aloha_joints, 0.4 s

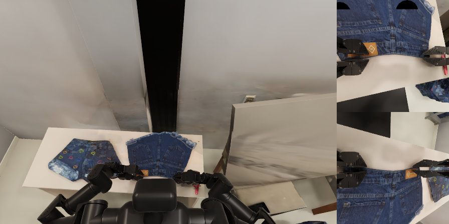R joints 27 -55 8 -141 1 30 48, 281 -111 24, 19 63 -75, 98 -8 18, 10. L joints 0 56 -26 -137 -12 39 -64, 298 113 23, 11 -51 -85, -98 9 -18, 12. Camera -81 -46 1304, 56 -1 -83, -1 -100 1
[-0.003, 0.969, -0.445, -2.397, -0.209, 0.679, -1.115, 0.11, 0.463, -0.952, 0.146, -2.464, 0.025, 0.532, 0.843, 0.09]

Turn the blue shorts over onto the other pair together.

[0.004, 0.987, -0.402, -2.435, -0.175, 0.701, -1.134, 0.00, 0.468, -0.955, 0.106, -2.510, -0.011, 0.583, 0.873, 0.00]
